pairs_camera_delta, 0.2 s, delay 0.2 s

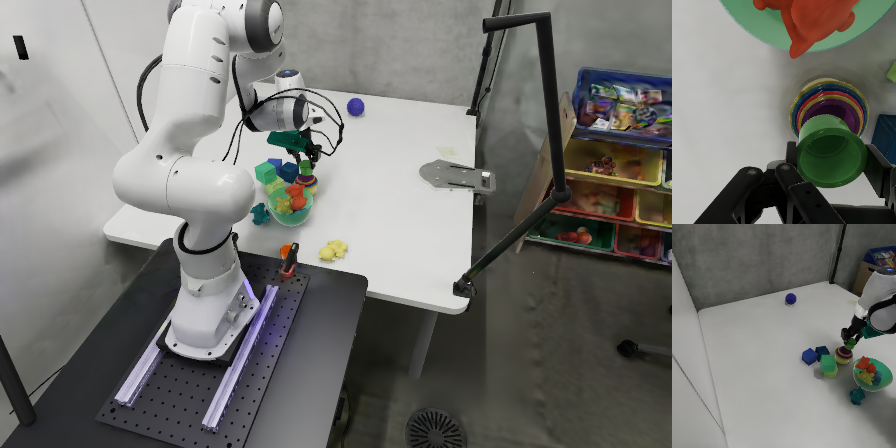R -104 -208 1403, 10 64 76, -88 -29 36, 55. Camera 940, -1 -73 -69

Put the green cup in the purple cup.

position x=-5 y=+6 z=+17 rotation rx=+1.4 ry=-0.7 rz=+0.7 grip=-15
